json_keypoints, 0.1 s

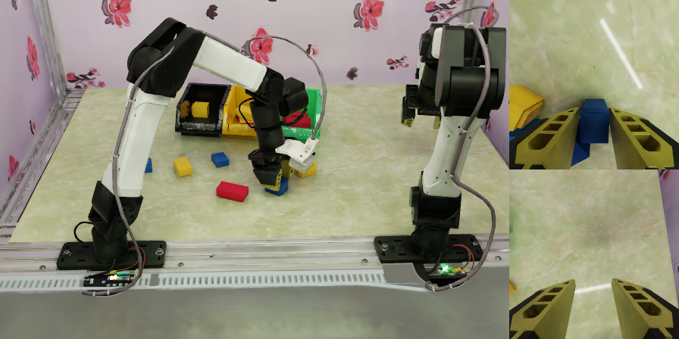R 291 -355 121, 37 -6 -93, -17 -98 0, 48. L 203 -28 26, -14 -20 -97, -82 58 0, 37. Camera -835 50 748, 83 -2 -55, -2 -100 0
{"right": {"points": [246.4, -347.3, 232.4, 296.6, -321.5, 121.2, 285.0, -388.1, 121.0]}, "left": {"points": [220.0, -4.7, 142.9, 180.3, -12.0, 26.4, 226.5, -44.8, 26.5]}}

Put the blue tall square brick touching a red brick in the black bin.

{"right": {"points": [246.4, -347.3, 232.3, 296.6, -321.2, 121.1, 284.8, -388.4, 120.9]}, "left": {"points": [220.0, -3.6, 148.0, 187.5, -16.5, 31.5, 219.7, -39.2, 31.7]}}
